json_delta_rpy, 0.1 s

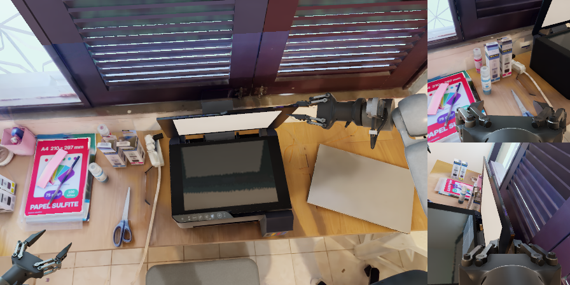R 577 -296 408, 37 78 -50, 90 -16 41, 24. L 307 375 247, 72 -39 -57, -47 -88 0, 89. Camera 136 -53 1203, 41 -3 -91, -7 -100 0

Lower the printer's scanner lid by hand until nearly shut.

{"right": {"position": {"x": -18.6, "y": -0.2, "z": -8.2}, "rotation": {"roll": -2.0, "pitch": -2.7, "yaw": 1.8}, "grip": 0.16}, "left": {"grip": 1.00}}
